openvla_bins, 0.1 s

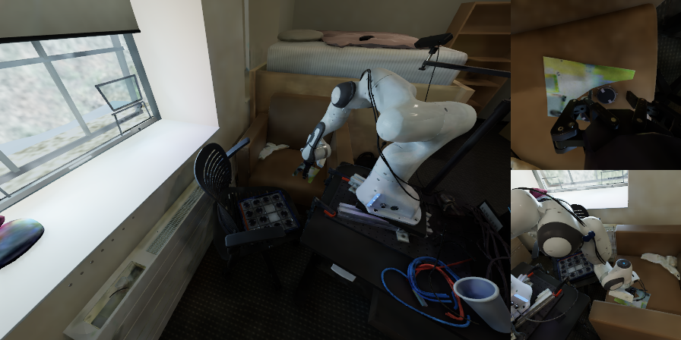R 376 40 1355, -1 78 63, -47 56 -69, 79. Camera 618, 0 -76 -65

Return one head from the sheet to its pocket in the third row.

128 128 128 128 128 128 229
